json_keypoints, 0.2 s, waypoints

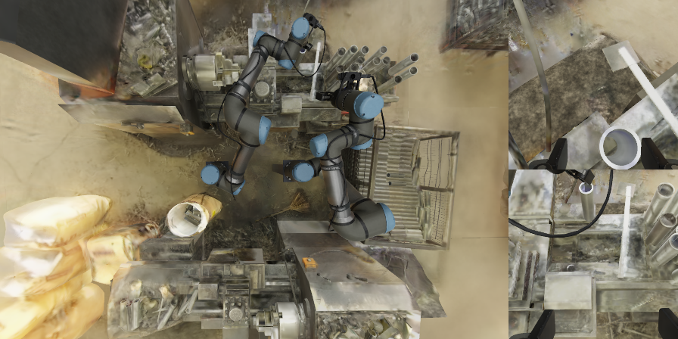R 380 -335 1344, 49 1 -87, 0 -100 -1, 87. L 762 -280 1121, 40 -30 -87, -60 -80 0, 66. Camera 64 28 2137, -4 -1 -100, -2 -100 1
{"right": {"points": [320.5, -336.1, 1448.5, 379.8, -281.5, 1344.6, 379.9, -388.8, 1343.7]}, "left": {"points": [714.2, -244.4, 1224.9, 736.3, -314.6, 1120.9, 787.5, -245.6, 1120.7]}}

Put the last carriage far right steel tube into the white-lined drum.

{"right": {"points": [320.6, -336.1, 1448.5, 379.8, -281.5, 1344.6, 379.9, -388.9, 1343.7]}, "left": {"points": [706.9, -261.7, 1216.4, 727.2, -333.2, 1112.8, 780.0, -265.0, 1112.0]}}
